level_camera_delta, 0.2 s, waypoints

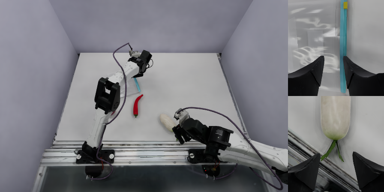R 198 788 233, -40 77 49, 77 -1 64, 64. L -74 784 621, -34 75 57, 93 17 33, 38. Camera 856, 0 86 50, 100 0 0

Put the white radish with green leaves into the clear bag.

R494513503503501503499 L509523499501501499493
